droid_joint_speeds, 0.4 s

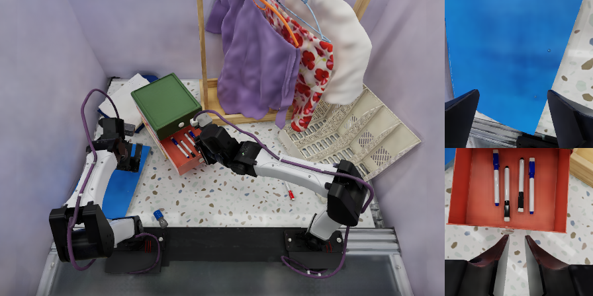R joints 60 94 74 -18 18 13, 265 70 188, 64 50 -59, 62 -78 1, 22. L joints 6 69 48 -45 -14 13, 236 380 109, 36 28 -89, 0 -95 -30, 86. Camera -167 11 968, 49 0 -87, 0 -100 0

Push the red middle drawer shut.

[0.21, -0.13, -0.69, 0.79, 0.26, 0.01, 0.35, 0.00, 0.00, 0.00, 0.00, 0.00, 0.00, 0.00]
